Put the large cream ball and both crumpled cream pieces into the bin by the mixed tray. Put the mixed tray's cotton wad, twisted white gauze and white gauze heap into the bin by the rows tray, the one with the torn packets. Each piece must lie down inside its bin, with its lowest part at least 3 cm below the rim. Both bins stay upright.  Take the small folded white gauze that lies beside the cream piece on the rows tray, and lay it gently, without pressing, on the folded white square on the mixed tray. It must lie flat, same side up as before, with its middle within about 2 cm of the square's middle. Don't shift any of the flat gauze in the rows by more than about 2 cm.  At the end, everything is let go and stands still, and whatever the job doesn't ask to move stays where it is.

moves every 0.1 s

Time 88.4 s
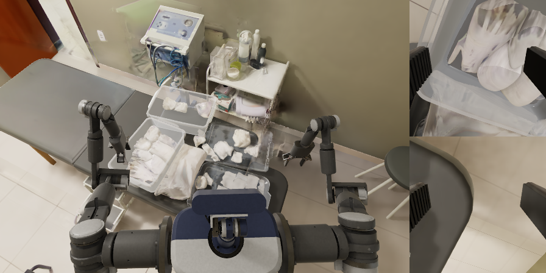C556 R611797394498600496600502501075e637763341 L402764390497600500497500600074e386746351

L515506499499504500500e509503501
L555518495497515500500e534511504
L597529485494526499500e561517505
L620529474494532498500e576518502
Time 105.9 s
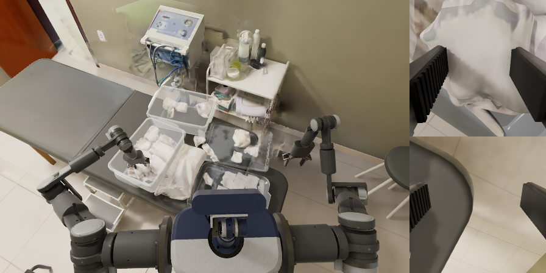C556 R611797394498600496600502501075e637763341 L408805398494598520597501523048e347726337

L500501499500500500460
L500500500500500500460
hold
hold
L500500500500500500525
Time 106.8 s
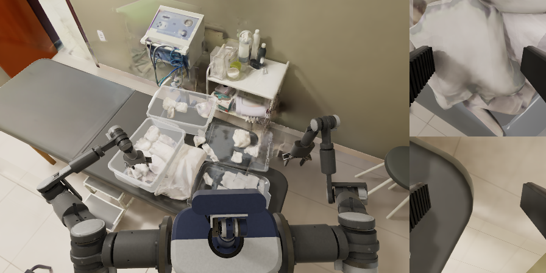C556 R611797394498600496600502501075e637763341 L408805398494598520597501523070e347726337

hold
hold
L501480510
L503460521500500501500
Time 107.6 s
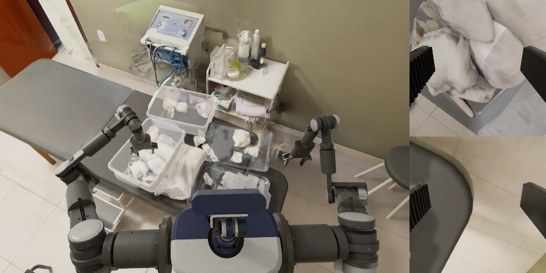C556 R611797394498600496600502501075e637763341 L420784408489598516596506526069e364721353

L550467514499500502493
L549467514499500503500
L548468513498499503495e563493525
L550468512498499502500e566495521
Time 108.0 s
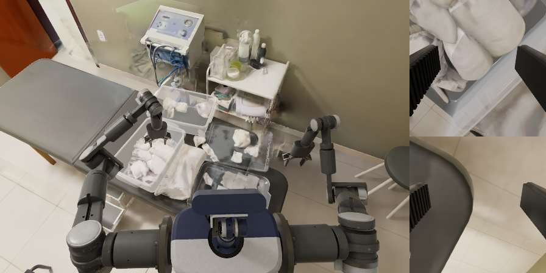C556 R611797394498600496600502501075e637763341 L438771414484598513595512528062e386715365

L553470511499499501495
L550468511499500502500
L529481506
L511493502e516500501
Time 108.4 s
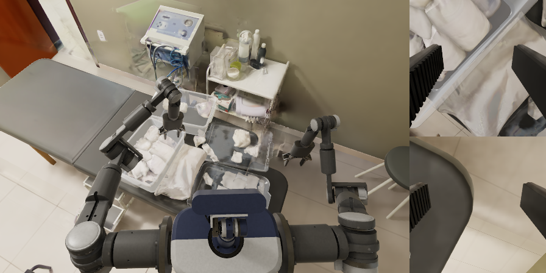C556 R611797394498600496600502501075e637763341 L453761418482598512595514528058e405708371

Le506506499
L502501499
hold
hold
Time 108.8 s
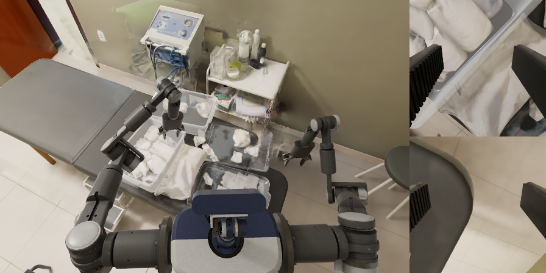C556 R611797394498600496600502501075e637763341 L453762418481598512595515529058e406710371

hold
hold
L506505502e505501500
L523520509501499499500e516503500
L544538515503499498500e529506500
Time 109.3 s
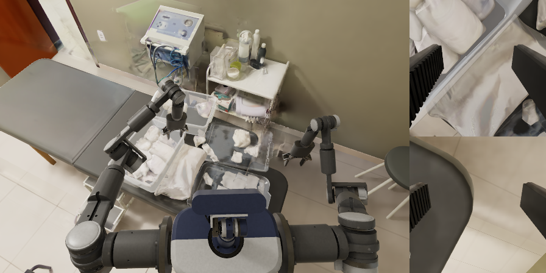C556 R611797394498600496600502501075e637763341 L460767421483598513595513530058e411711371

L559552518504499498500e541508498
L566559519505500498500e549509496
L567561517507501498500e552509493
L563555514508501498500e549507490
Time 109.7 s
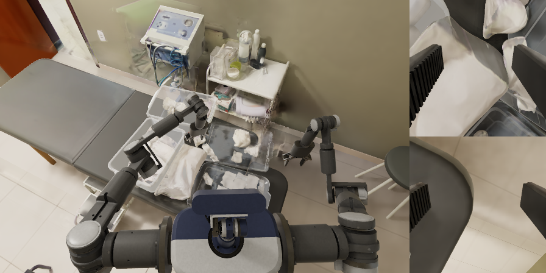C556 R611797394498600496600502501075e637763341 L486792431486596523595506531058e429714369

L554545512508502498500e544505489
L542533508507502499500e534504490
L525519503505502499500e520502493
L510507499e506501498
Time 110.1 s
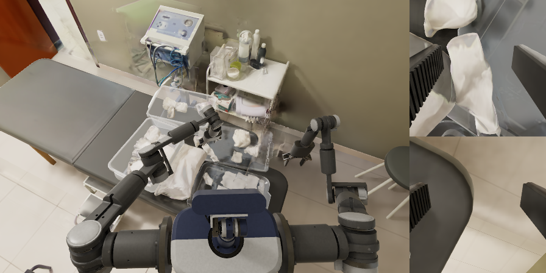C556 R611797394498600496600502501075e637763341 L501803435489594532596501529058e442715366

hold
hold
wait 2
L499506499
L498512499
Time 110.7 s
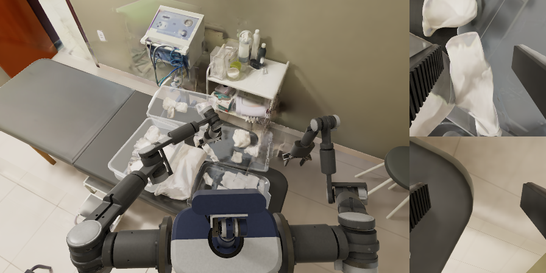C556 R611797394498600496600502501075e637763341 L500805435489594532596501529058e442716366

L498515499
L497515499e502517495
L498509499e502516495
L501511496
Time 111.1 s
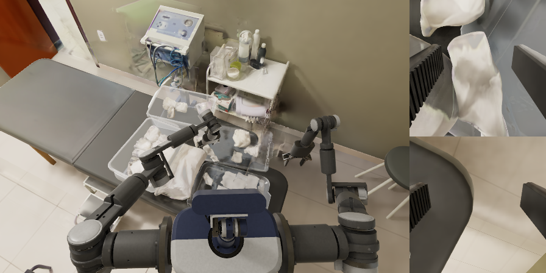C556 R611797394498600496600502501075e637763341 L498810435488594533595502530058e441721365

L500513498
L498515499
L497515499
L498510499
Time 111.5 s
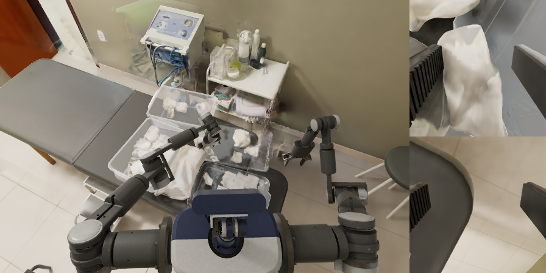C556 R611797394498600496600502501075e637763341 L500815435489594533596501529058e442724364

L499504499499500500460
L500501499499500500460
L500500500500500501460
L500500500500500500468
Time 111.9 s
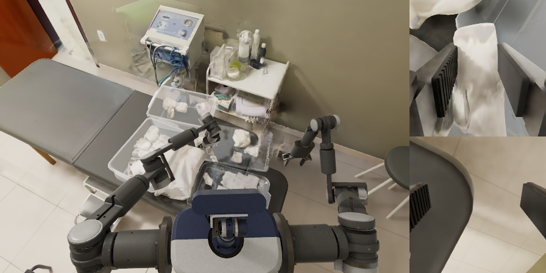C556 R611797394498600496600502501075e637763341 L499816435489594532596501529032e442724364

L500499500500500500468
L499500500500500500468
L501479499500502500490
L500459498500504500490
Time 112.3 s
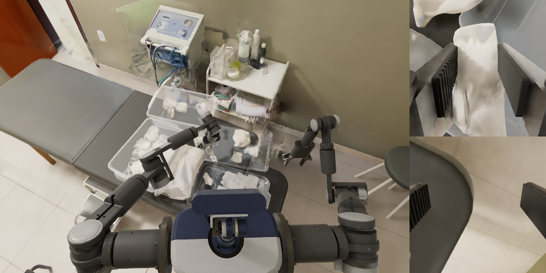C556 R611797394498600496600502501075e637763341 L499811433489594532596502527032e439723365

L491453501501509498490
L480455501502514497490
L470458502502516497490e445510507
L464462502501515498490e447513502
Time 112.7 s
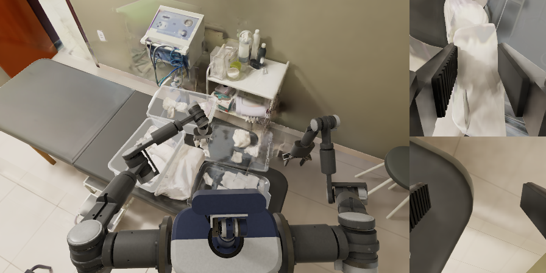C556 R611797394498600496600502501075e637763341 L491792433499594534600499505032e421722368

L463467500500514497490
L460467502501515497490
L456469505501515497490
L456469506501514497490e455505493
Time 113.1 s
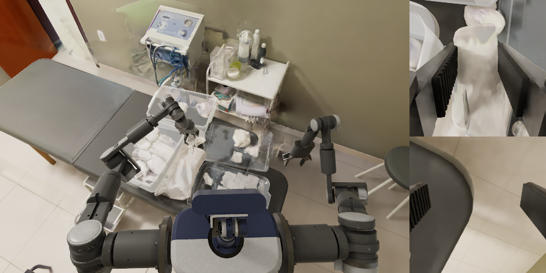C556 R611797394498600496600502501075e637763341 L475778433512594533598494481032e399722367

L455470509501514498490e460504491
L458473509500514497490
L473484507500507498490
L489495504
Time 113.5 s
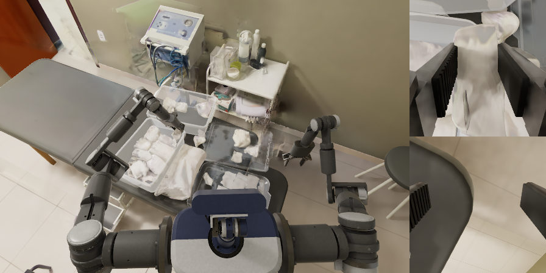C556 R611797394498600496600502501075e637763341 L462770435519593531594492466032e386722364

hold
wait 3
L476519510501495501490e485505494
L419560528501484504490e454513480
L368590531500477508490e433515467
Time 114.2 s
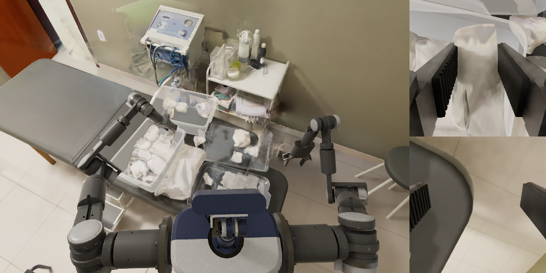C556 R611797394498600496600502501075e637763341 L443784442513593535598494479032e377724360

L411557513499486506490e458508478
L439534502499491505490e473504484
L470517502501496502490e486502491
L484509499
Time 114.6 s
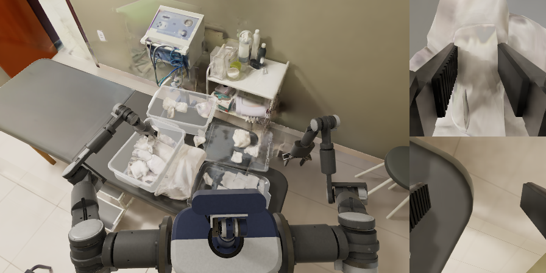C556 R611797394498600496600502501075e637763341 L418798444502593536600501492032e365727352

L499501499
hold
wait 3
L500500500500500500525
L500500500500500500525
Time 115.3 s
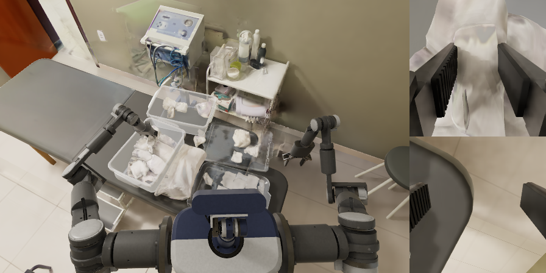C556 R611797394498600496600502501075e637763341 L418798444502593536600501492041e365727352

L500500500500500500523
L500500500500500500507
hold
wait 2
L502480489500499501500
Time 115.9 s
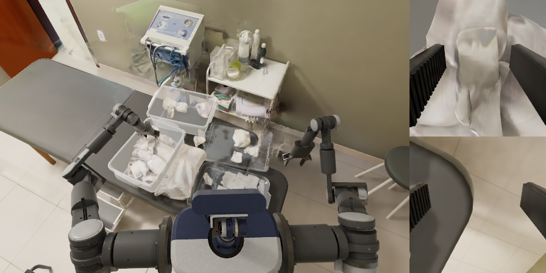C556 R611797394498600496600502501075e637763341 L419797443502593535600501492055e365726352

L505460478
L517456476502499502505
L526460475503497504505
L537462475503498504508e527497516
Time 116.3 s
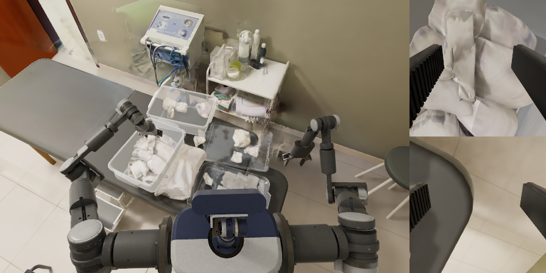C556 R611797394498600496600502501075e637763341 L426781432496593537600505497059e367721355

L541464476502498504506e536501518
L545467476502498503507
L546466477503499503505
L544467477503498503508e550496518
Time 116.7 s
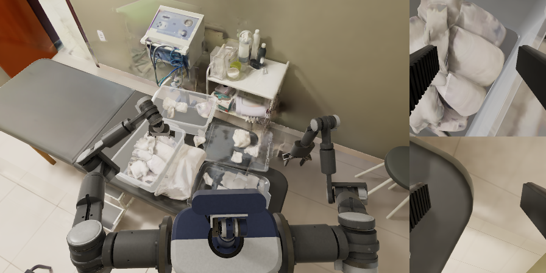C556 R611797394498600496600502501075e637763341 L443767422488591539599512502065e383718364

L545467477503498503506e557498516
L549468476502499503508
L548468477502499503506
L530480487
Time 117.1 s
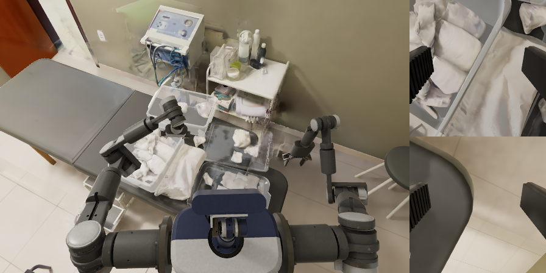C556 R611797394498600496600502501075e637763341 L460755413483590541599516506072e403715369

L511493497e515501501
Le505505499
hold
hold
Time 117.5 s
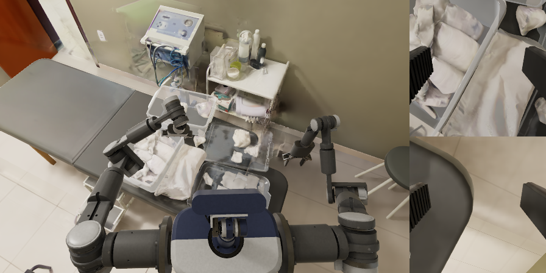C556 R611797394498600496600502501075e637763341 L461754413482589541598517506073e406715370

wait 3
L504504503e503501500
L514514511500499498500e507503500
L524526520500498496500e510507499
L531538527500498496500e515510498
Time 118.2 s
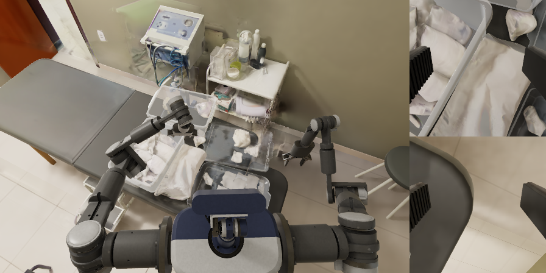C556 R611797394498600496600502501075e637763341 L468761420486590542599512508073e409717370

L535549532501498496500e519513497
L536556535502498495500e520514496
L532559534502498496500e521515495
L527559532502498497500e522514495
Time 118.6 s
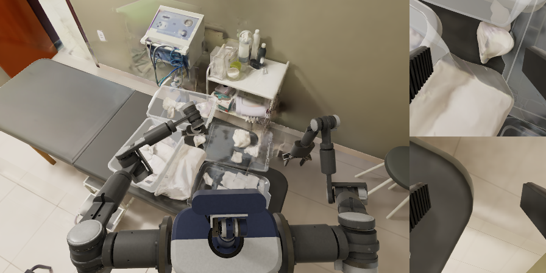C556 R611797394498600496600502501075e637763341 L483784436491589545599505511073e417722368

L522556527503499498500e520513495
L516547522503500499500e517511495
L510537515502500499500e513509496
L506521508e507505497
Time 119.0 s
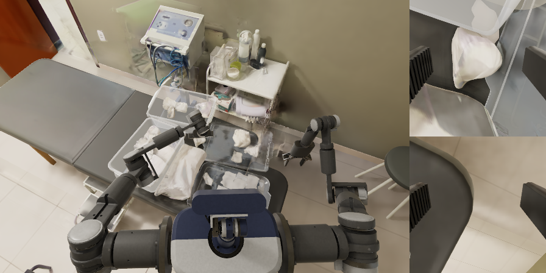C556 R611797394498600496600502501075e637763341 L489802445493587549599502511073e423726367

L501508502e503502499
L500502500
hold
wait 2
L500506500
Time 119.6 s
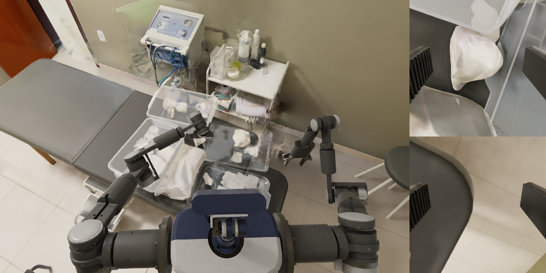C556 R611797394498600496600502501075e637763341 L489803446493587549599502511073e424727366

L499512500
L498515499
L499515499
L499512499
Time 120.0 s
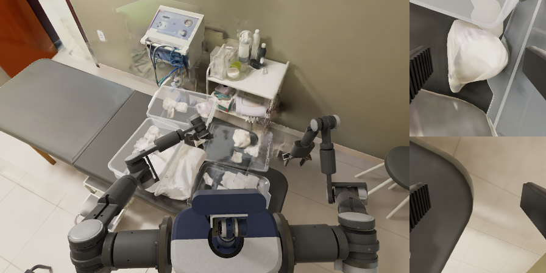C556 R611797394498600496600502501075e637763341 L488809446493587549599502511073e424730365

L499512501
L499513502
L499514502
L500511501
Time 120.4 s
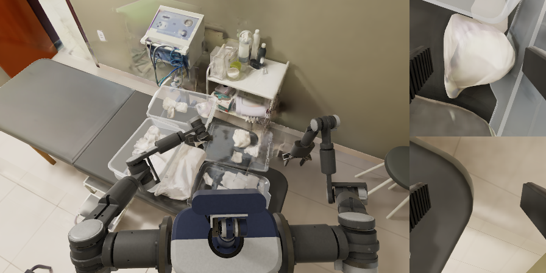C556 R611797394498600496600502501075e637763341 L488814447493587549599502512073e425731365

L500505500500500500495
L500501500500500500495
L500500500500500500495
L501500500500500500493
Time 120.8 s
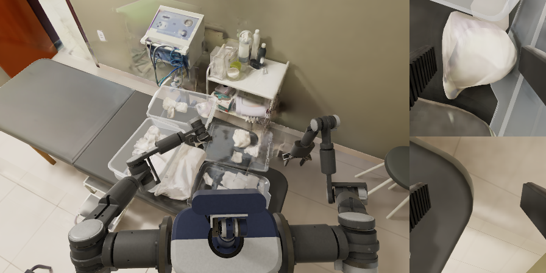C556 R611797394498600496600502501075e637763341 L488815447493587549599502511067e425732365

L500500500500500500493
L500500500500500500493
L500500500500500500493
L500500500500500500493
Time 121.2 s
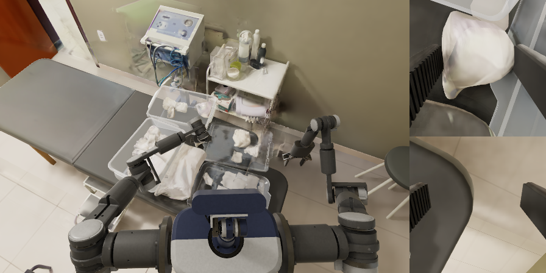C556 R611797394498600496600502501075e637763341 L488815447493587549599502511056e425732365

L500500500500500500493
L500500500500500500493
L500500500500500500493
L500500500500500500493
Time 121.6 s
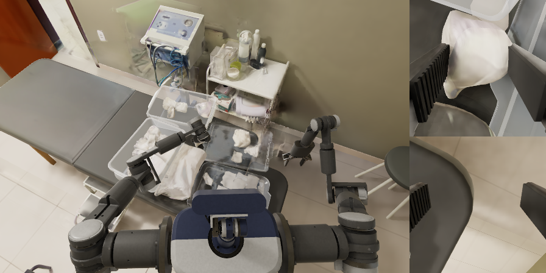C556 R611797394498600496600502501075e637763341 L488815447493587549599502511046e425732365

L500500500500500500493
L500500500500500500493
L500500500500500500493
L500500500500500500493
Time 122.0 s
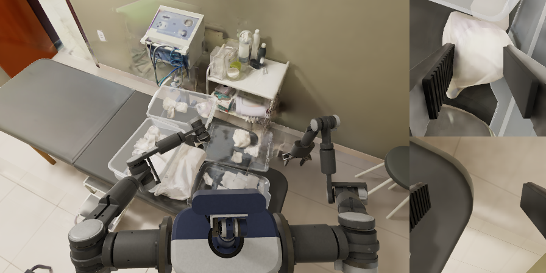C556 R611797394498600496600502501075e637763341 L488815447493587549599502511038e425732365

L500500499500500500493
L500500500500500500493
L500500500500500500493
L500500500500500500495
